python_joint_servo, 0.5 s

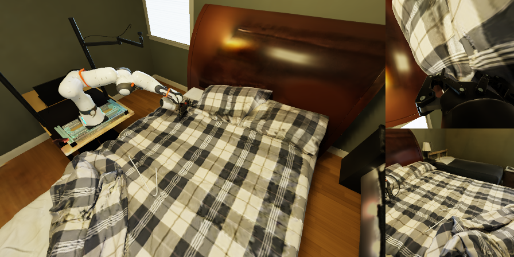R joints 48 80 17 -55 144 170 101, 437 717 42, 29 79 -54, -19 -50 -84, 85. Camera 1244 -251 1053, -44 54 -72, 78 63 0
arm.servo_j([0.834, 1.403, 0.304, -0.961, 2.510, 2.963, 1.756])
arm.gripper.move(0.085)

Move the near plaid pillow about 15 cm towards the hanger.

arm.servo_j([0.827, 1.417, 0.322, -0.940, 2.470, 2.968, 1.773])
